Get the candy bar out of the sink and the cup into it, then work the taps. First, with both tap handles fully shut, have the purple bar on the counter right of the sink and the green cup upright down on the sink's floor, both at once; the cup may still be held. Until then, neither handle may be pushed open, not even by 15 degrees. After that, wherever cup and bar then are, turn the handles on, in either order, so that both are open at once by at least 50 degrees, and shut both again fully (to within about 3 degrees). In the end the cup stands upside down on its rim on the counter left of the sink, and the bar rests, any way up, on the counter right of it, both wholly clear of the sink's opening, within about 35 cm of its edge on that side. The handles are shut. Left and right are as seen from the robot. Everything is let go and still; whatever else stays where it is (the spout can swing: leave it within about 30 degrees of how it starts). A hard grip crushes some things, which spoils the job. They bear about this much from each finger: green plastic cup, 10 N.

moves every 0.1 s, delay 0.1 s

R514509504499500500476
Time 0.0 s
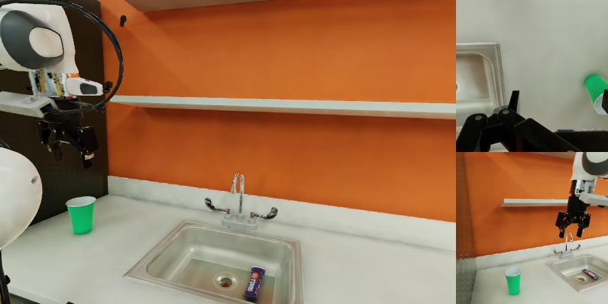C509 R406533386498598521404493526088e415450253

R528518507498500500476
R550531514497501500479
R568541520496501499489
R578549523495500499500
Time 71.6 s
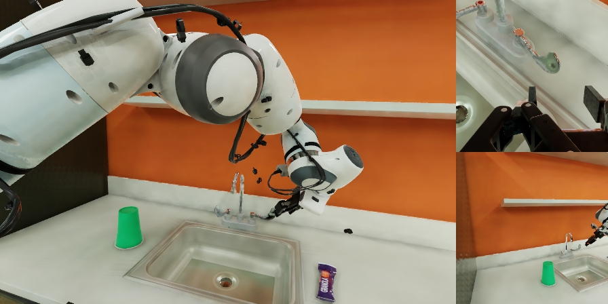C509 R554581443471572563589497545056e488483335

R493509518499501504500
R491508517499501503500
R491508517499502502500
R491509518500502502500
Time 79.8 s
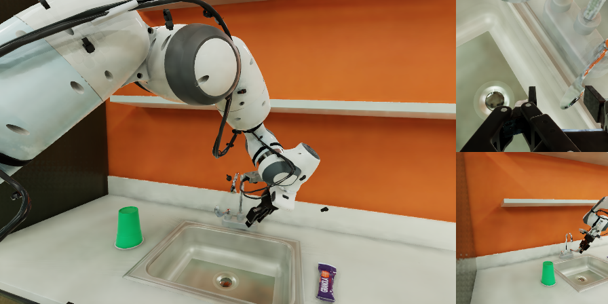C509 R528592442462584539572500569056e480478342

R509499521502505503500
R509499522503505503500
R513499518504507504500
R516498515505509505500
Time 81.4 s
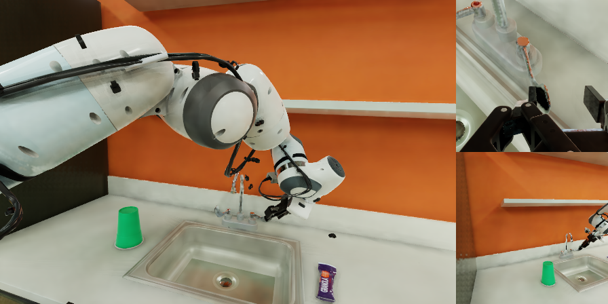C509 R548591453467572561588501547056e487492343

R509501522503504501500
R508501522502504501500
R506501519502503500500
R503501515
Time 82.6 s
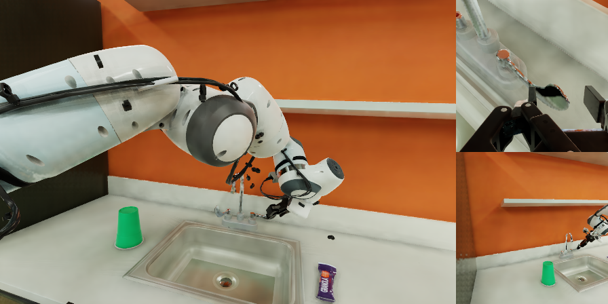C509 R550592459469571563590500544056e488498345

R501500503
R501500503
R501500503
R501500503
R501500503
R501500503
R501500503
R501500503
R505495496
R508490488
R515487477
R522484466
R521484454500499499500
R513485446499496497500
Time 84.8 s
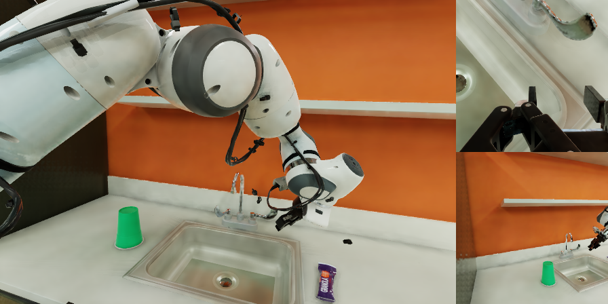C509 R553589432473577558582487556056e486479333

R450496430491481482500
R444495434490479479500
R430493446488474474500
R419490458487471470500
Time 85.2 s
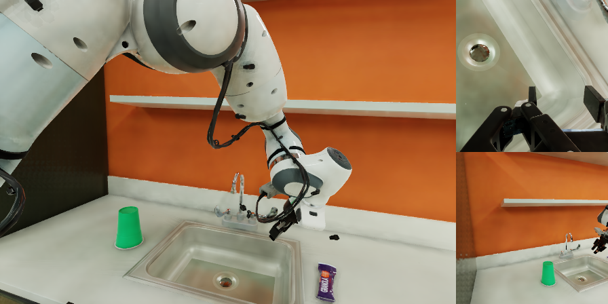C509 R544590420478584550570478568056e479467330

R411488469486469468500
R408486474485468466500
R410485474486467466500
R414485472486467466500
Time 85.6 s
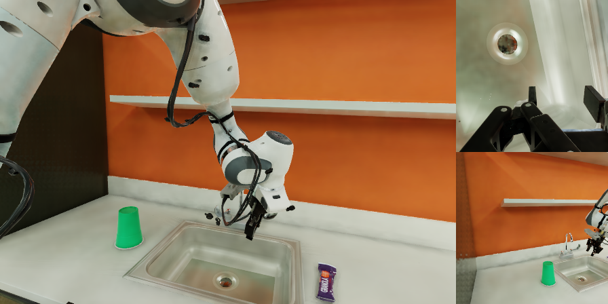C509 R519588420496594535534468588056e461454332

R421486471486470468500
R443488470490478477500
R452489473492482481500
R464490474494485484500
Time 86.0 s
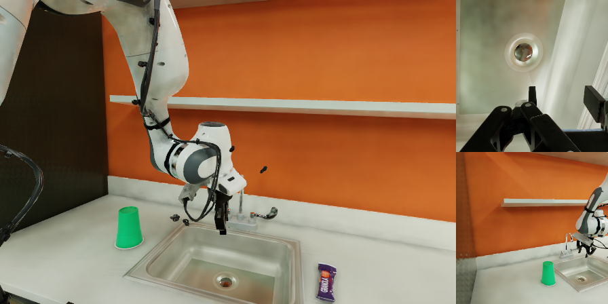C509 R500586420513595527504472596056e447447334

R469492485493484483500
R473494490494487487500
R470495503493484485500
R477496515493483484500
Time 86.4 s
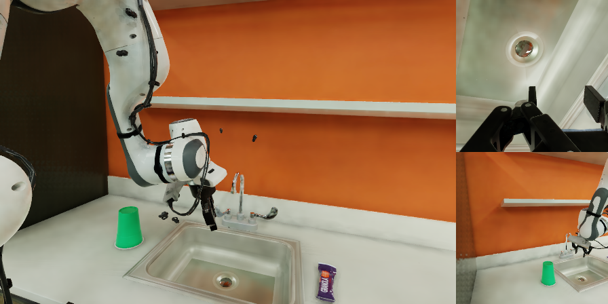C509 R492583422526593525485478596056e437445336

R485498526493482482500
R495501535492483482500
R503504538491484481500
R510507537491486482500
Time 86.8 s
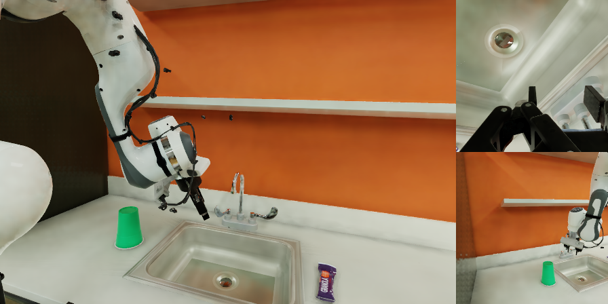C509 R484580435538588528462486592056e427448342

R513509534491488483500
R520514524492492487500
R525517515493496491500
R529519507494498494500
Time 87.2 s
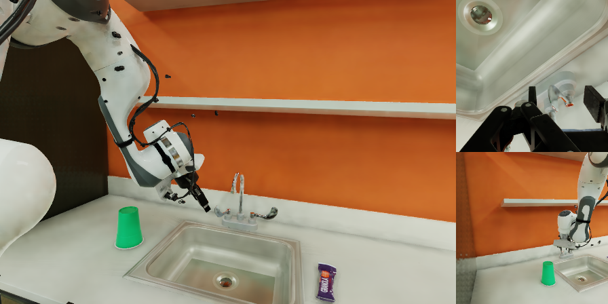C509 R485581448545584530453494588056e423454351

R530520504495499497500
R529520502495500499500
R528519502495499499500
R527519502495499500500
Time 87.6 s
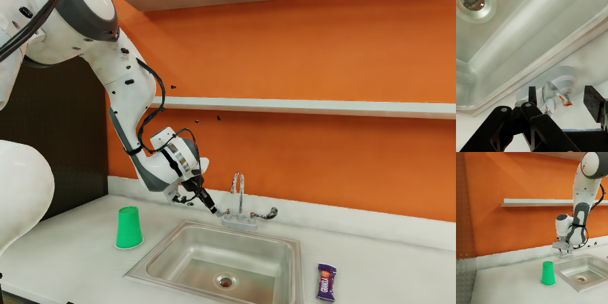C509 R490585453548583529452497588056e423460357

R526518502496499500500
R525518503496499500500
R525518503496499499500
R520514498496499499500
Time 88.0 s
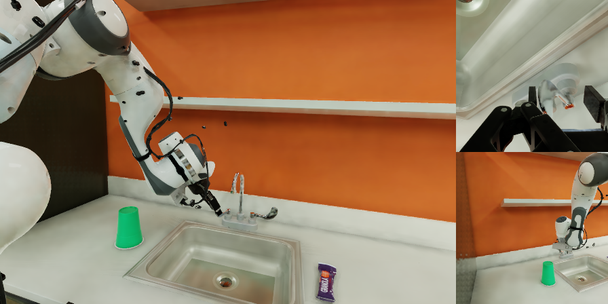C509 R496590458548583529453497588056e427465362

R516510493496498500500
R512507489496498500500
R510504488496498500500
R509502488496499500500
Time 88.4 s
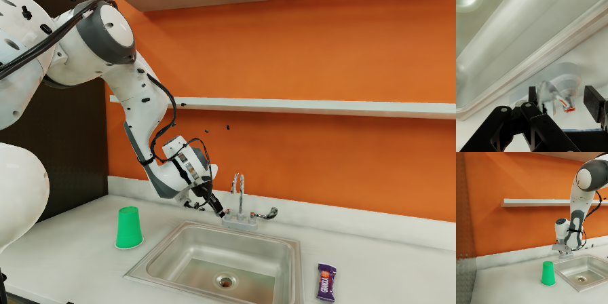C509 R497592460548583529453497588056e428467364

R508502487496499500500
R508502488496499500500
R505502489497499500500
R502501491
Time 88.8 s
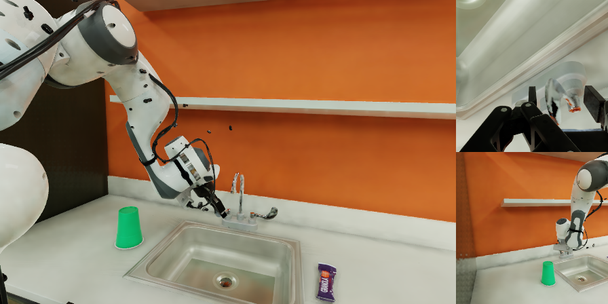C509 R500592459548583528452499587056e429467364

R498500493
R496499495
R496498496
R497497497
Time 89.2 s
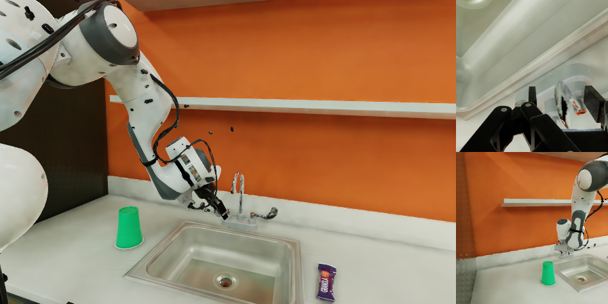C509 R500593457548584527451500587056e430467364

R498497497
R499497498
R499498499
hold
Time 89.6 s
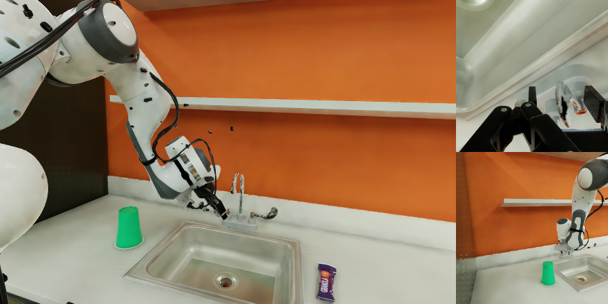C509 R500592457548584527451500587056e430467363

hold
hold
hold
hold
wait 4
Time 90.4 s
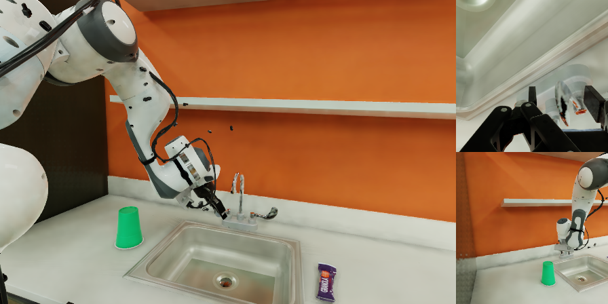C509 R499592457548584526451500587056e430466363

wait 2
R496499502500501499500
R492498503501502498500
R487496505502504497500
R484497506503505497500
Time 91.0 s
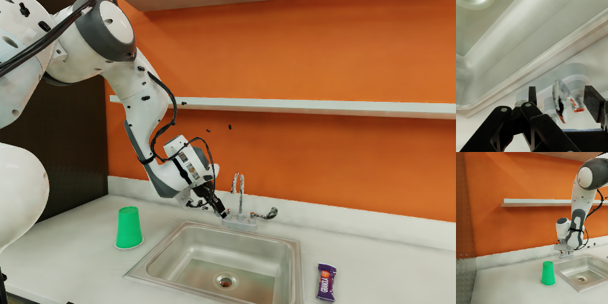C509 R498591457549583526451501587056e427466363

R483498508503506496500
R484500510503506496500
R485501512503506495500
R485502515504506495500
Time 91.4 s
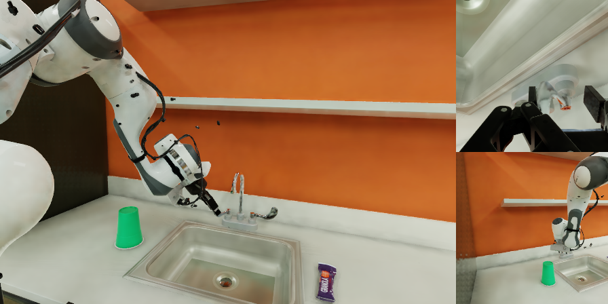C509 R493589459553581526455501589056e421466363

R485502520504506494500
R486502525504506494500
R488503530504506493500
R490504534505506493500
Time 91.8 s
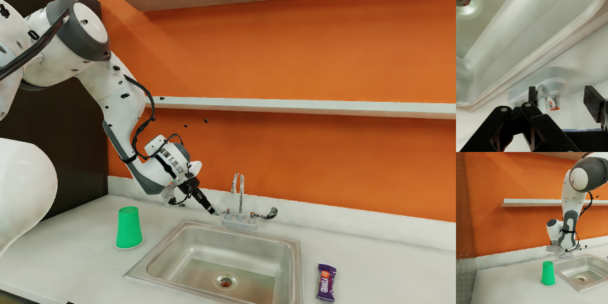C509 R487589462558578524460502591056e414469365

R495506536505506494500
R499507537505505494500
R504507533504504495500
R506507530503503496500
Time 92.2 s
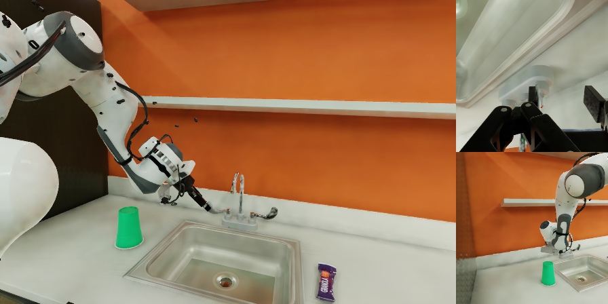C509 R484589469563574523464502593056e410474367

R507507527503502497500
R506507526503502499500
R507507526503502499500
R507507525503501500500
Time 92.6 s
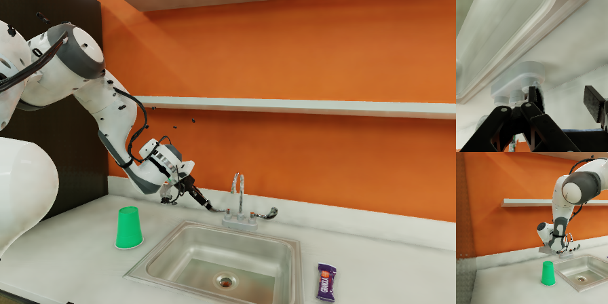C509 R485590473565572523465502594056e409477369

R506507521
R505507517
R504507514
R503507512
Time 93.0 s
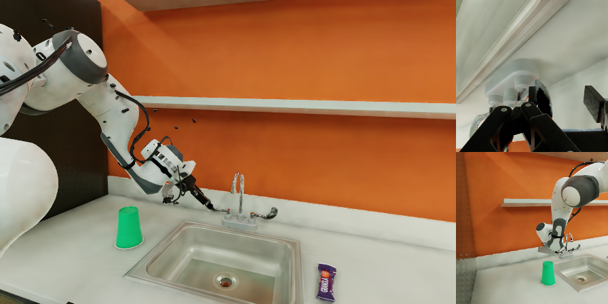C509 R486590476566572523465501594056e410479371

R502506510
R501505507
R500503504
R499501504
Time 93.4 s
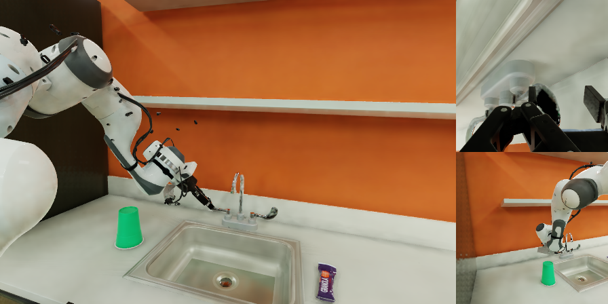C509 R487591478565572523466501594056e412481372

R499501504
R499501504
R499501504
R499501504
R499501504
R499501504
R499501504
R499501504
R492496500
R486492496
R476486492
R467481488
R457475482
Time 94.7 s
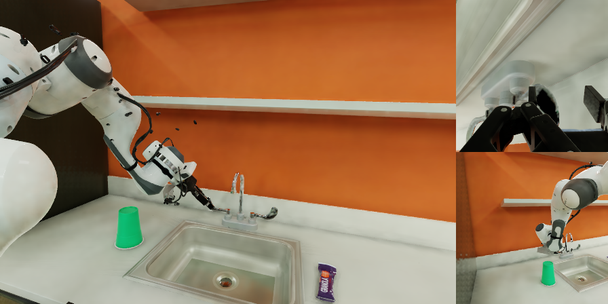C509 R485591478566572523466501594056e410480371

R452470477
R457468462500501503532
R465469447498502504532
R475472432497502506529
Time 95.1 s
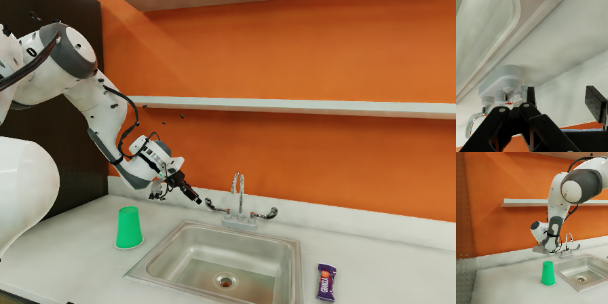C509 R473585477565572525465499594063e405475367

R479475424496502508520
R482479424496502508511
R481482428496502509500
R484488443497501507500
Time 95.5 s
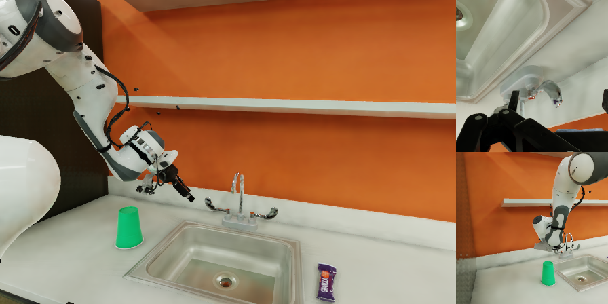C509 R469579464562575522466500594088e404464358

R487493456498501505500
R490497467498500503500
R493499474
R494500477
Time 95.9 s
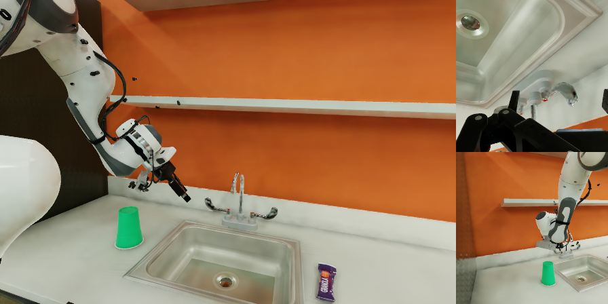C509 R467576457559578521467499594088e406457352

R495500479
R495500480
R497501484
R499501489
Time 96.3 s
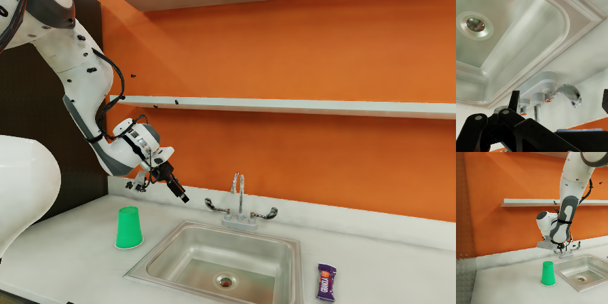C509 R465576453558579521467500594088e406455350

R501501494
R501501499
R501501502
R501501503
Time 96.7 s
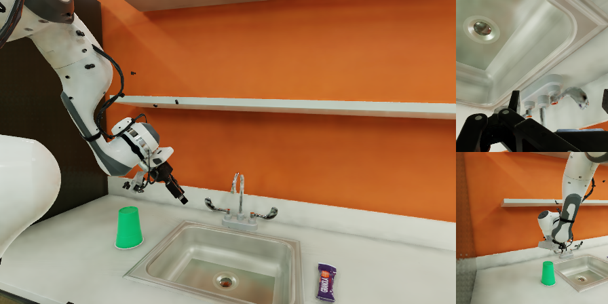C509 R465576451558579520467500594088e406454349

R501501503
R501501503
R501501503
R501501503
R501501503
R501501503
R501501503
R501501503
R501501503
R501500502
hold
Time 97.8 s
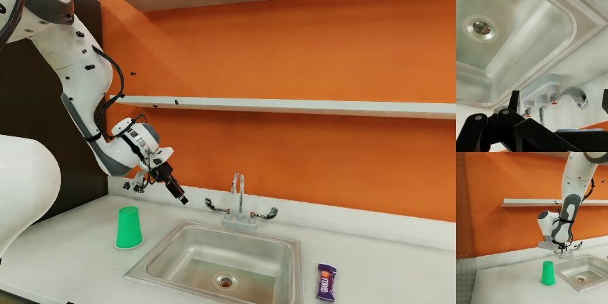C509 R465576451558579520467500594088e406454349

hold
hold
hold
hold
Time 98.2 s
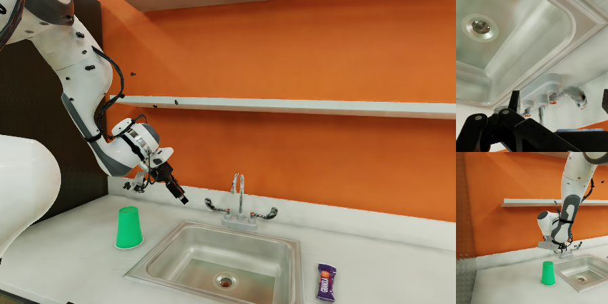C509 R465576452558579520467500594088e406455349

hold
hold
hold
hold
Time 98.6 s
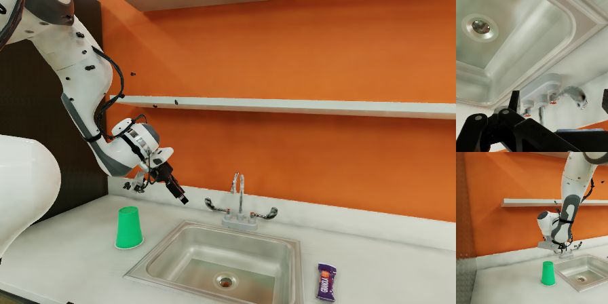C509 R465576452558579520467501594088e406455349

done
